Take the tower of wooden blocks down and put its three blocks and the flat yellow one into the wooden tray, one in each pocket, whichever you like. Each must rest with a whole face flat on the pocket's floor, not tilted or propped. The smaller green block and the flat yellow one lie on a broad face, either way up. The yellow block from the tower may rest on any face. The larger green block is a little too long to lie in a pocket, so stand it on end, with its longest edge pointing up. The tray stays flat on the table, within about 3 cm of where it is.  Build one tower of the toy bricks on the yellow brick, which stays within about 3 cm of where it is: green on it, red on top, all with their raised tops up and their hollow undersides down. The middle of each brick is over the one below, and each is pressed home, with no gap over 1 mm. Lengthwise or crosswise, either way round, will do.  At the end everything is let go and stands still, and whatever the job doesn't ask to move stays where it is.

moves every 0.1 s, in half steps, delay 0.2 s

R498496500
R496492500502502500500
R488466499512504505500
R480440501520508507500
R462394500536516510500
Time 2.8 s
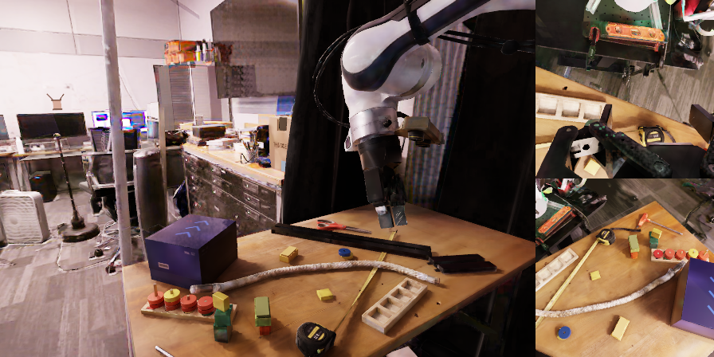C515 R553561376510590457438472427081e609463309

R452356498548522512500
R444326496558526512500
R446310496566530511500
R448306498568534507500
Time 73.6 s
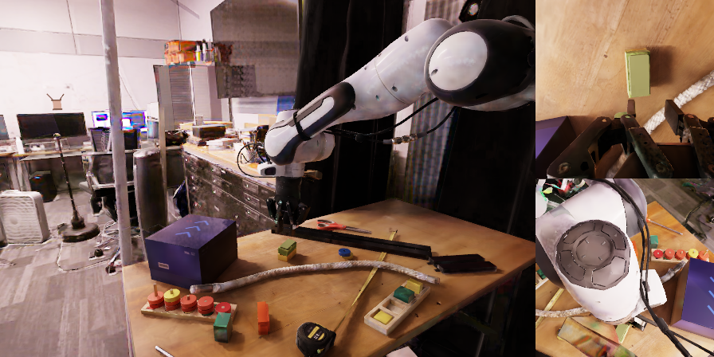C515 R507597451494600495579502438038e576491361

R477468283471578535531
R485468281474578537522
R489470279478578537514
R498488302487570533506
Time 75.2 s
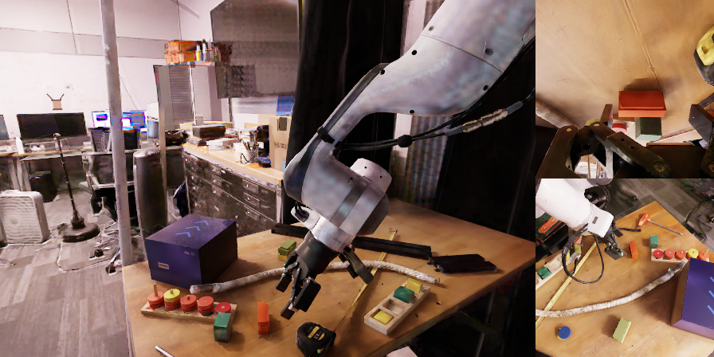C515 R499608388446584495507499400081e584471333

R476490499
R486496497
R492500496
hold
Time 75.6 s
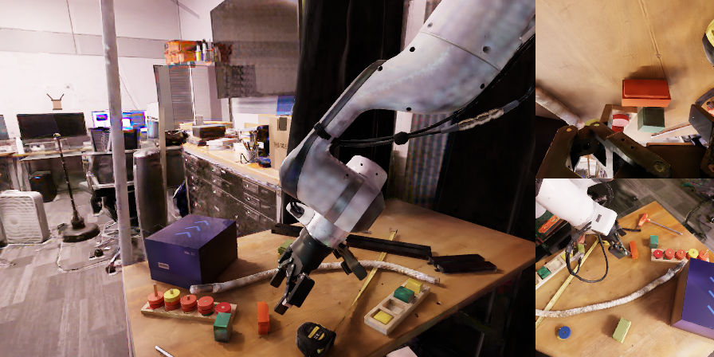C515 R495606389444583496508500400081e584471333

hold
hold
hold
hold
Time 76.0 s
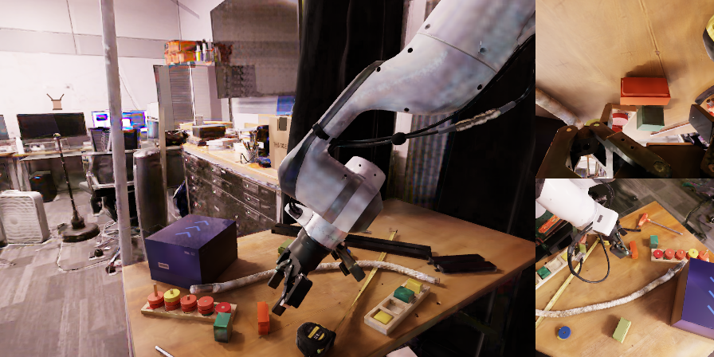C515 R494606388443582495508499400081e583471334

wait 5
R500502502
R496508504
R486524503
R478542505500504500500
R474556505
R474568505502506498500
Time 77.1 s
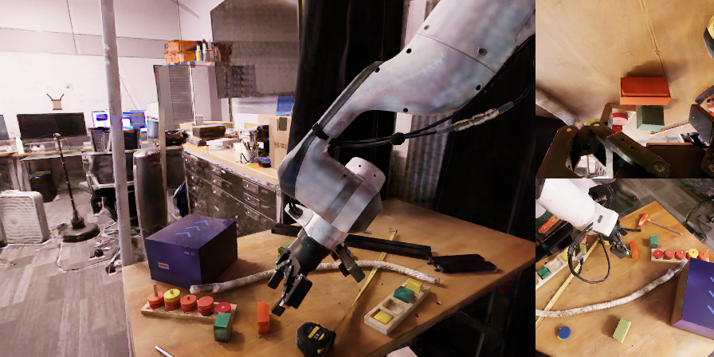C515 R494606388443582494508499400081e583472335

R478560505502506496500
R482548507504504496500
R488530507504504496500
R492516508504504496500
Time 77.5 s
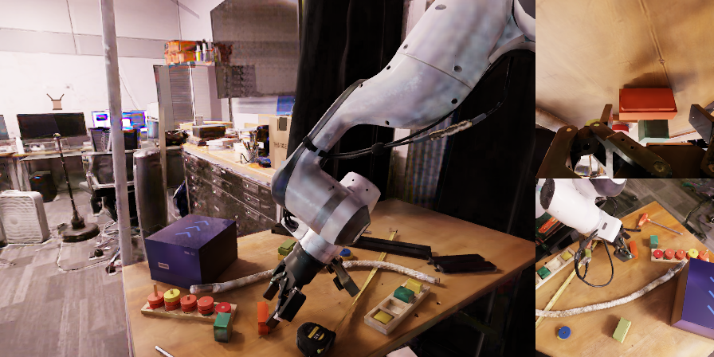C515 R491614388442581494507498400081e579475340

R496508506504502496468
R498506506504502496468
R498506504504502496469
R498506504504502496479
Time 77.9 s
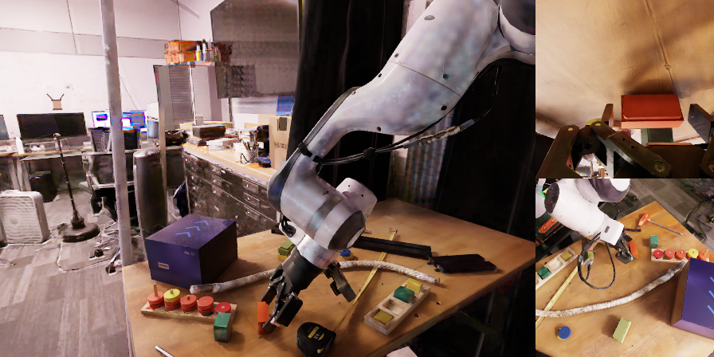C515 R490616388442581495506498400074e578477343

R500508500502502496485
R500508500502500498485
R500508500500500498485
R502508500
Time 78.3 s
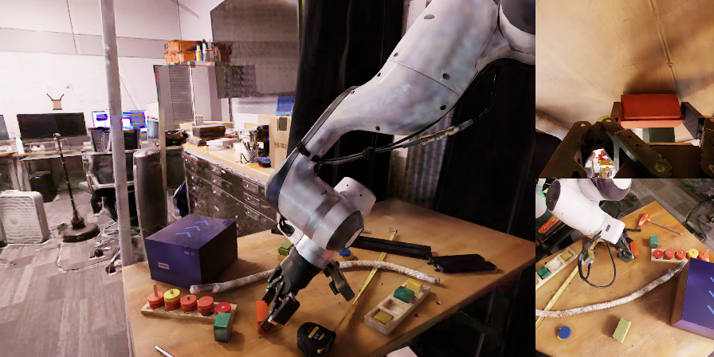C515 R490616389443582497505500400064e578477343

R502508500
R502508500
R502508500
R502508498
R502508498
R502508498
R502508498
R502508498
R502508498
R502496498
R502484498
R502444498
R504404500
R508370504500510496490
R514348503498520494490
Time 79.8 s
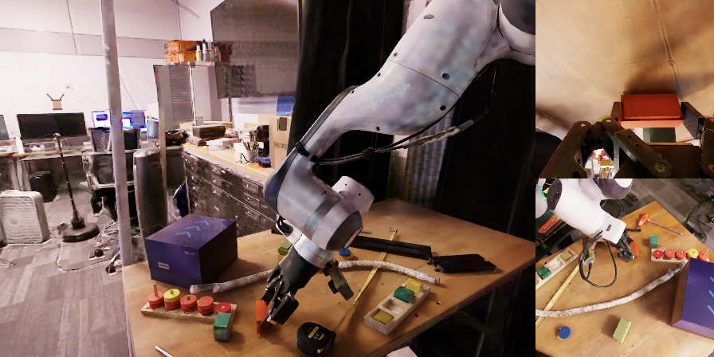C515 R489615389443582497506500400064e578476342

R530374505497540484490
R542412504495548480490
R548446502495548480490
R548472508493550478490
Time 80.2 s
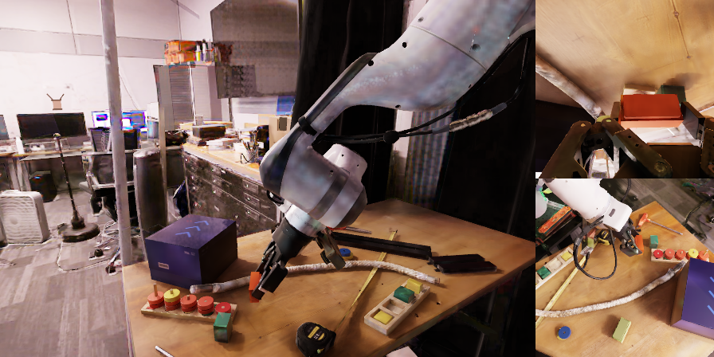C515 R487599394446584504494501400064e582471333

R546484512491550480490
R545486518491552480490
R545486520491554480490
R545486522489560478490
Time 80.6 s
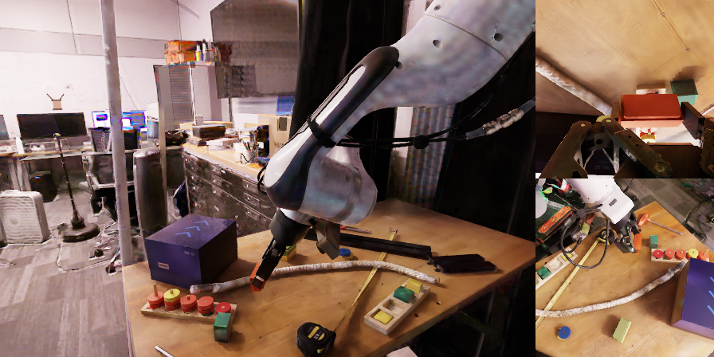C515 R489595397457589512471499404064e583469328

R545486518489554480490
R549486526483568475490
R552484540475582471490
R554482552471594469490
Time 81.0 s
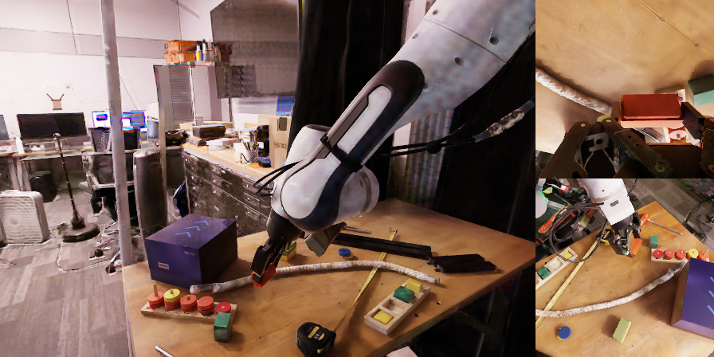C515 R492596400469593518448499415064e583470329

R553484560467600469490
R549488564465602471490
R549494566461602474490
R545496566459602480490
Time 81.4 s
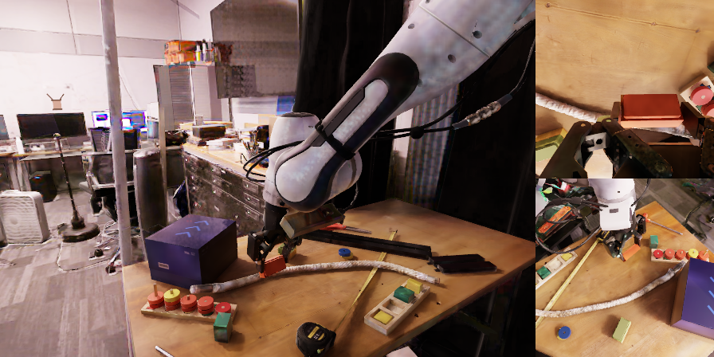C515 R497595406487598513416496445064e581471331

R543496562457602486490
R542492560454602490490
R542488558454602496490
R542484558454602500490
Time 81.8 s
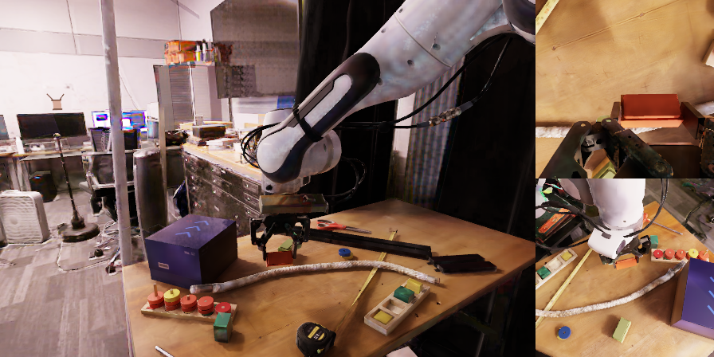C515 R501595415496600496400496492064e576476339

R542482556454602506490
R540480552455602512490
R540478550457602518490
R538476546459600520490
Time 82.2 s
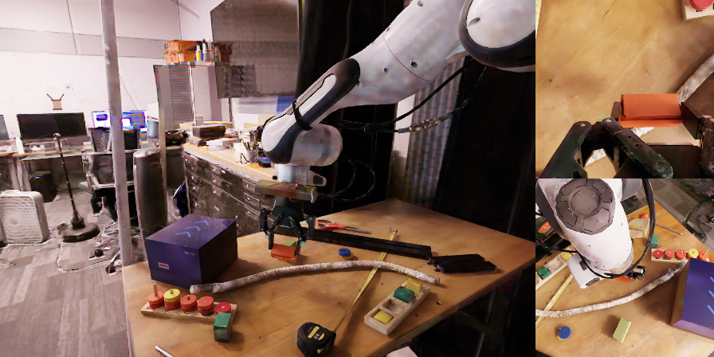C515 R505596425486597480410495542064e575481347

R538474544461598526490
R536472546467598531490
R536474544473600533490
R540478540476600535490
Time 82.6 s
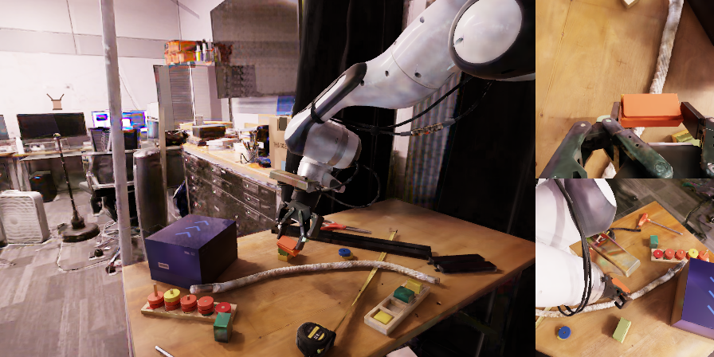C515 R508596435461589477442496581064e579483353

R543476532480600537490
R543468528486598539490
R541462524492596540490
R539456520498592540490
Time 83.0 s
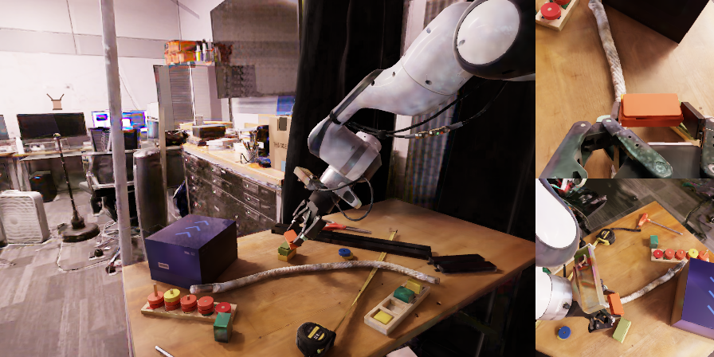C515 R512598447437577497490496599064e582482354

R535462514502580536490
R534468509507568532490
R526490501505544522490
R520508499503528516490
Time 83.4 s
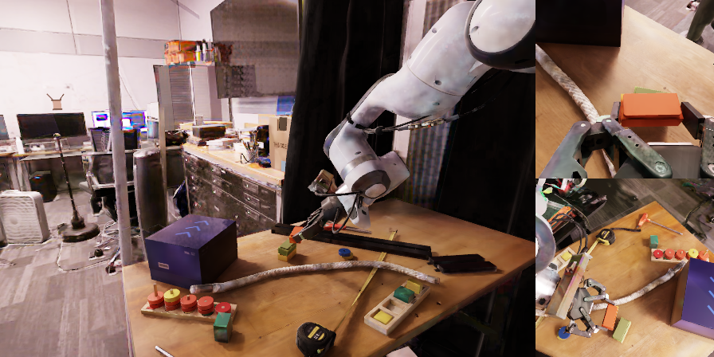C515 R516598454430564530538498592064e583480352

R514506499503514512490
R508504502502506508490
R504490502502502508490
R500476504502500508490
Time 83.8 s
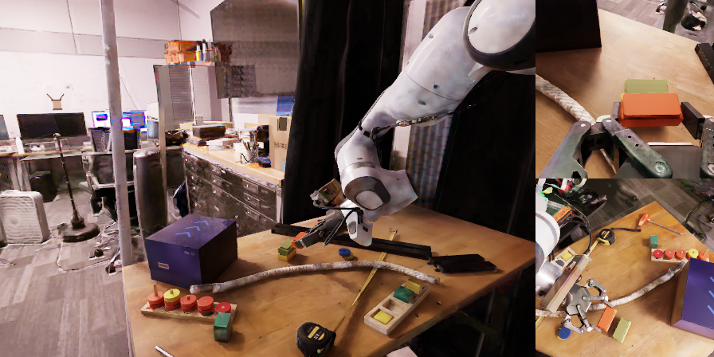C515 R518603454432560542552499585064e583481353

R498466508504500510490
R498464508504500510490
R498464508504502510490
R498464508504502510490
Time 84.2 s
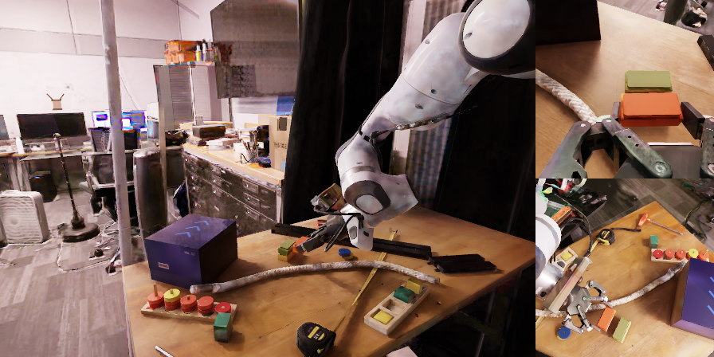C515 R519606453433561542552499585064e582482354

R498464506504500508490
R498470502504500506490
R498476498
R498488494
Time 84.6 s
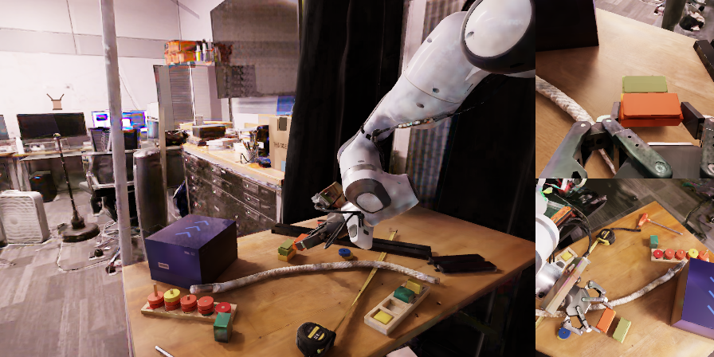C515 R519604454432559543553500585064e583482354

R500498490
R502504490
R502506492
R502504496
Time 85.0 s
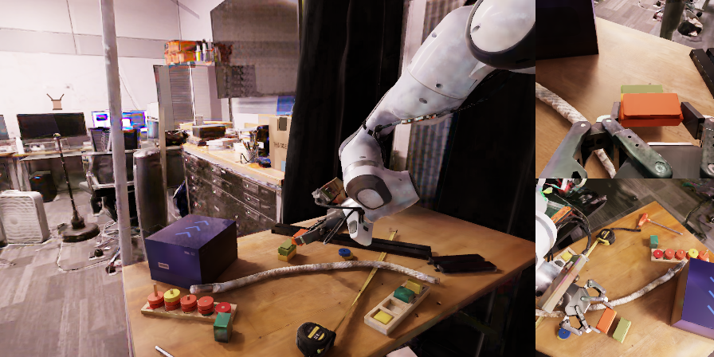C515 R518601455431557544553499585064e584481353

hold
hold
hold
hold
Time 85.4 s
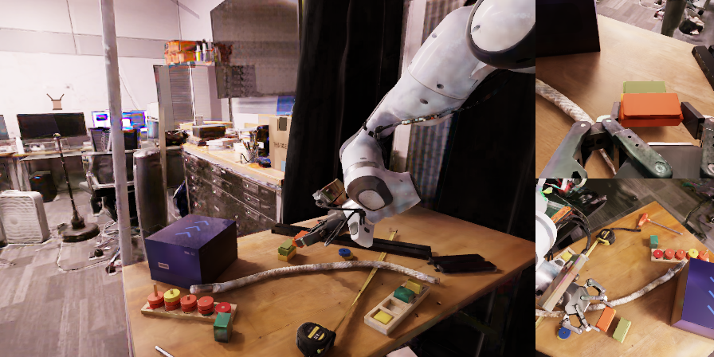C515 R519601454431558544553500585064e584481353

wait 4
R498500502
R494504506
R488506509
R479510515
R469514523
R461518528
R457524530
R465528529
R469530529
R473530527
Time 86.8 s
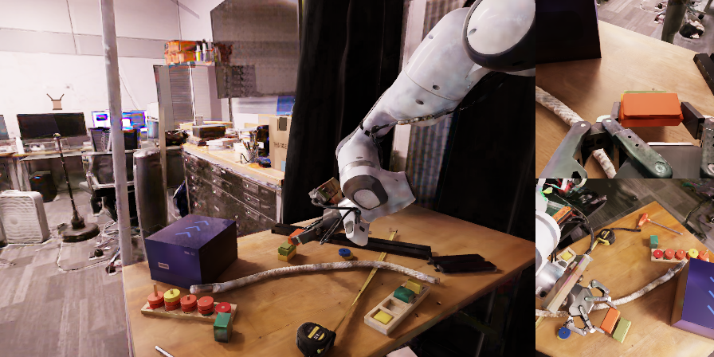C515 R515601456430556544552500585064e583482353

R473528527
R475526525
R475526525
R475526525496504498490
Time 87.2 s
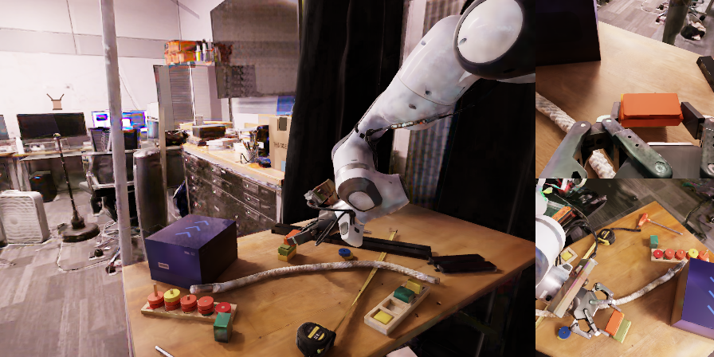C515 R512602457429556543552500585064e582484355

R479526523496504496490
R481526521496504496490
R483524517496504496490
R487522515496506496490
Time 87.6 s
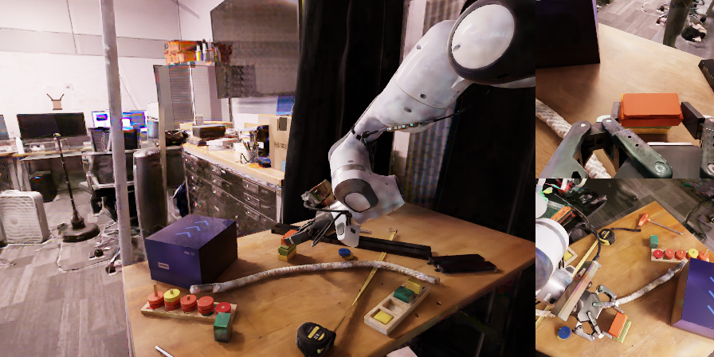C515 R510603459429555543552499586064e581485357

R489522514496506496490
R489520514496504496490
R489520514496504496490
R490518512496504496490
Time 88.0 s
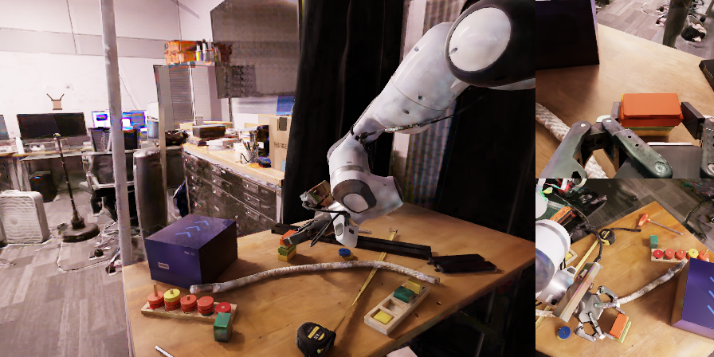C515 R510603459429555544552500585064e580486357

R494514508
R496508506
hold
hold
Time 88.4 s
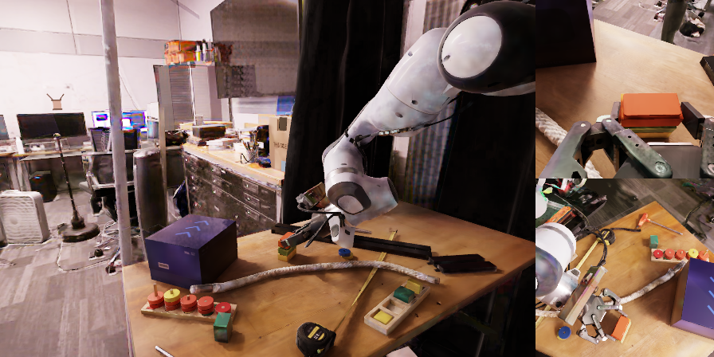C515 R508606461431557544553500585064e579487358

R504500496
R504500496
R504500496
R504500496
R504500496
R504500496
R504500496
R504500496
R504500496500498500515
R504500496500498500515
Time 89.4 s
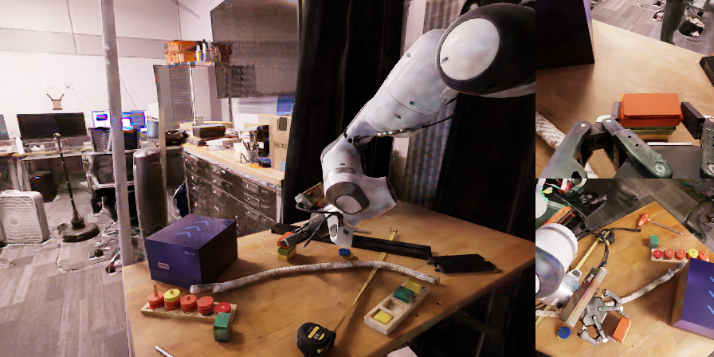C515 R508606461431557544554500584064e578488359

R504500496500498500515
R502498498500500500509
R496498502
R490500506
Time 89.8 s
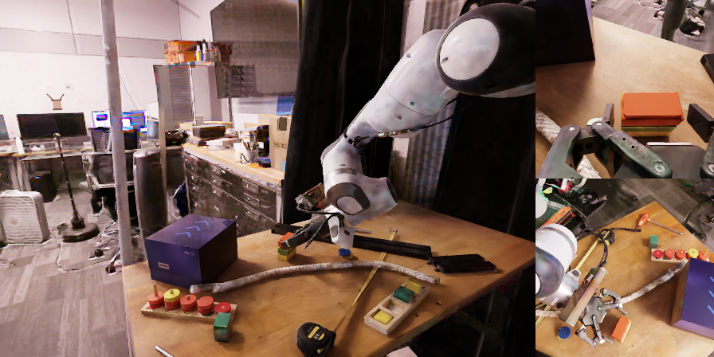C515 R509607461431558544554500584078e578488359

R484508511
R477518515
R477526515500498502500
R475532515
R477528515
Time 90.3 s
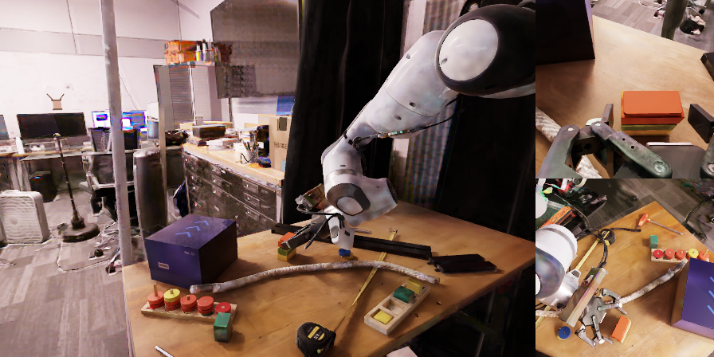C515 R509607461431558543554500584079e578488359

R477520513
R477508513504498504472
R477502513504498504472
R479498513504498504474
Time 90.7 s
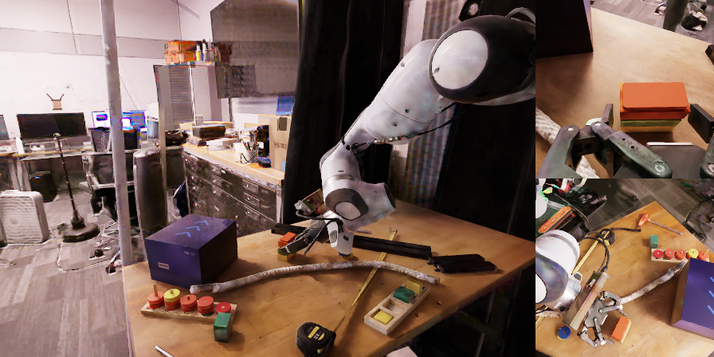C515 R509611461432559543554501584078e577491361

R480498511504498504483
R484500507504498502487
R490502504504500502487
R496502502502500500517
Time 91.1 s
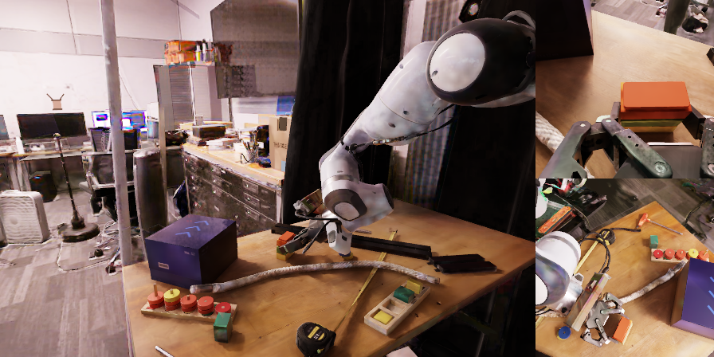C515 R507611462431558543553501585064e577491362

R502500500502500500517
R504500498502500500517
R504500498502500500510
R504498498
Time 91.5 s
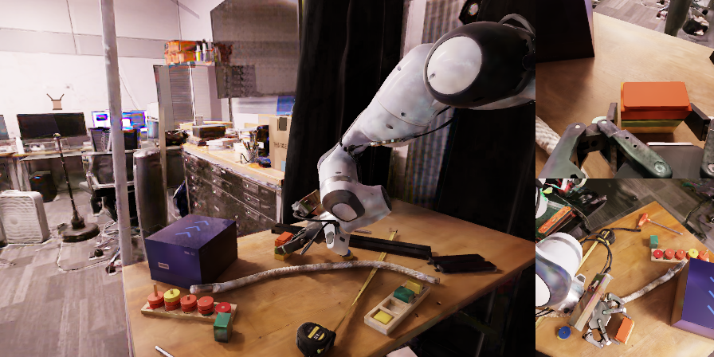C515 R506612462430557543552501585075e576492362

R504498498
R506490498
R506484496
R506468496
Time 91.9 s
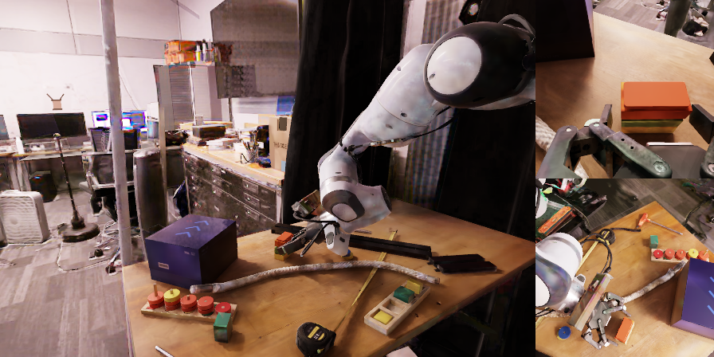C515 R506612462430557543552500585081e576492362

R506452494
R506438494
R508430492
R510424488
R513420485494502496500
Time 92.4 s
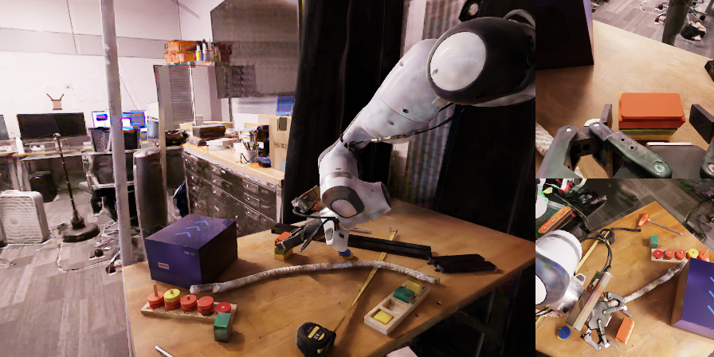C515 R505607464429555544552499585081e577491361

R515430481494502496500
R513440479494502496500
R513462477494500496500
R513480477494500494500
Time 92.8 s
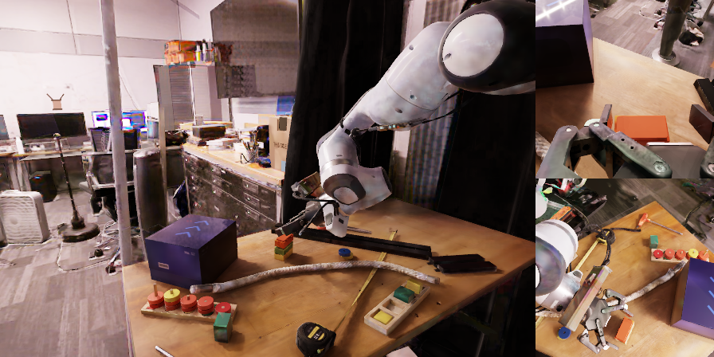C515 R505597465429555544552499585081e578487358

R513492477491488488500
R513498477487478481500
R511494478485462473500
R513490485487464475500
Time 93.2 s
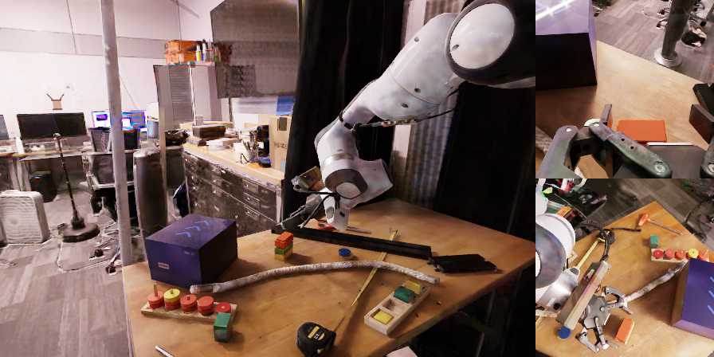C515 R505594464429557541549499587081e579485356

R514488491485450467500
R516492493486434457486
R516496495488420447486
R516502501495414440488
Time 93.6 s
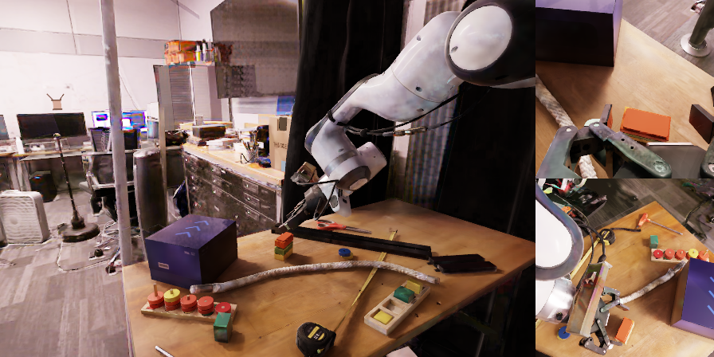C515 R505594461431569520526498597080e580485357

R512510508503412436500
R507516512511412436500
R505518518519412437500
R507516520529410441500
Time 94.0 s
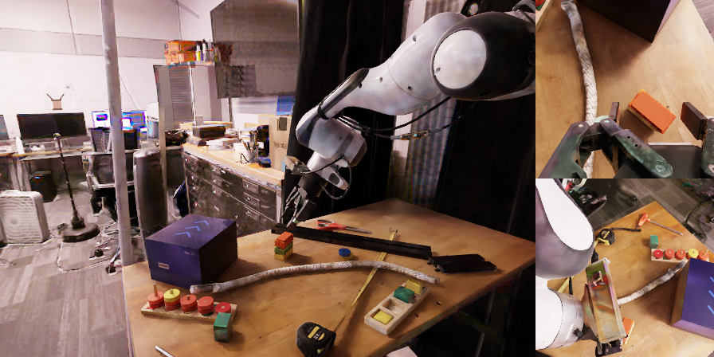C515 R508592458450586491479498598067e577490360

R509512524534406443500
R513508523536414451500
R515502521536422459500
R517514519527444471500
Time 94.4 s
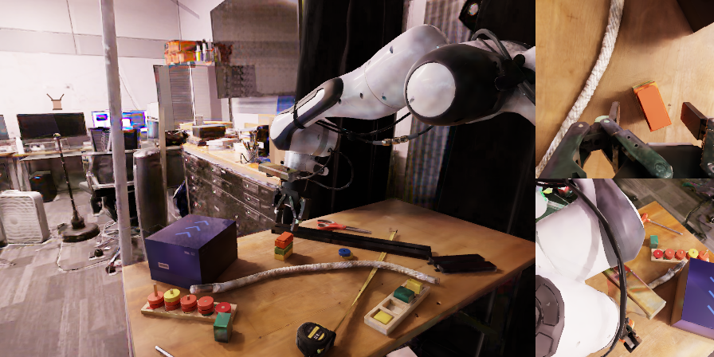C515 R507595458482598488436498577067e570496362

R517526521521464481500
R519534519512480489500
R519534517508490492500
R517520515508494494500
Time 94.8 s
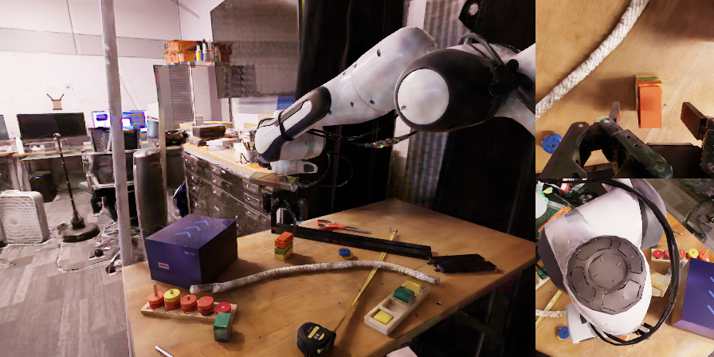C515 R507598459497600496417500556067e565498360

R515508513508496496500
R514498511506498496500
R514494511506498496500
R512492508506498496500
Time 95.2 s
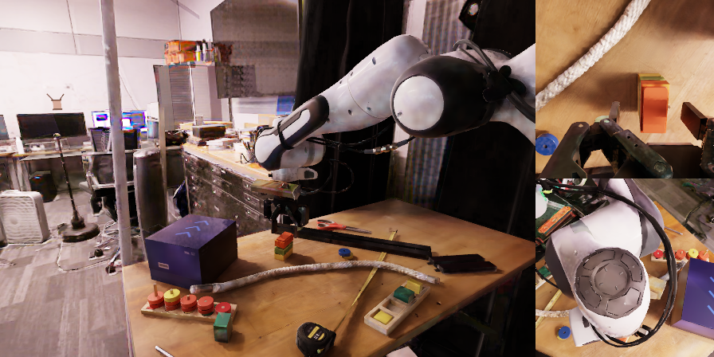C515 R508602459498600497415500553067e564499361

R512492508506498496500
R510494506504498496500
R508494502
R504496498
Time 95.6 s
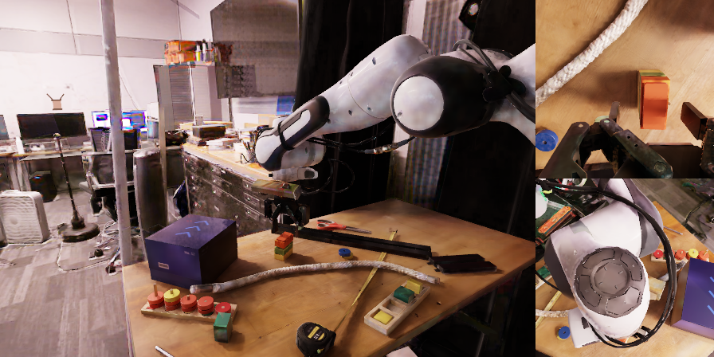C515 R509602461499600498415500553067e564499361

R502496496
R500496496
R502496496
R502496496
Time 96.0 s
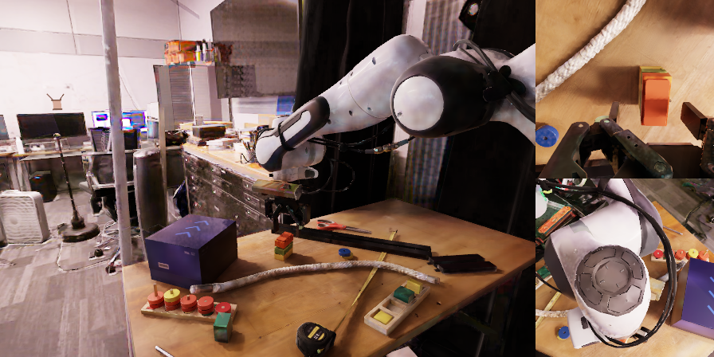C515 R509601461500600499415500552067e564499361

hold
hold
hold
hold
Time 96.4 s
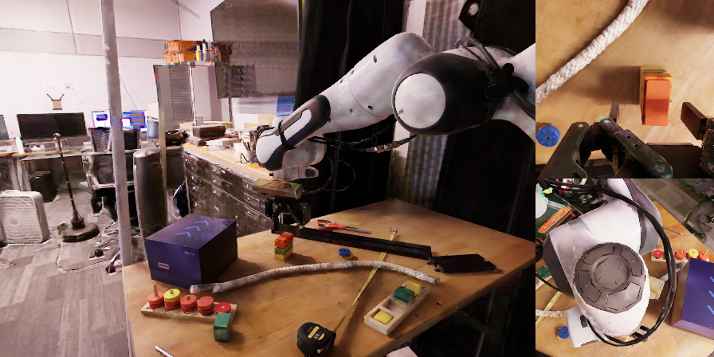C515 R510601461500600499415500552067e564499360

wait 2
R496506502
R494512504
R492526506
R490538508
R492550510
R492556510
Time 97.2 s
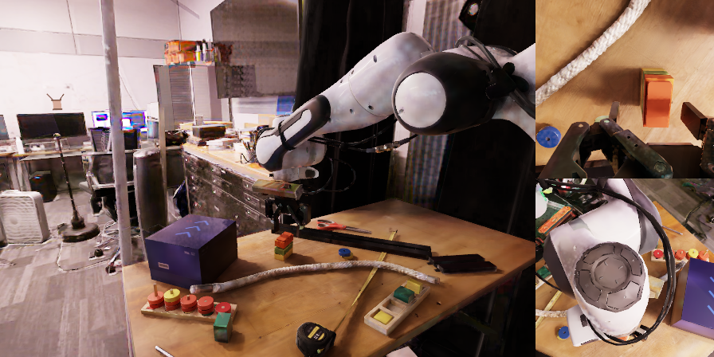C515 R510602460500600499415501552067e564499360

R492556510
R490554508
R488540507
R488528507
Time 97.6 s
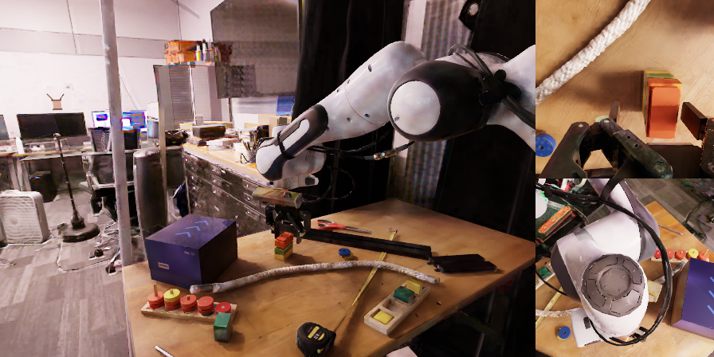C515 R510608460501600500415501552067e563501361

R488516507500500504460
R488510507500500504460
R488510505500500504460
R488512503500500504463
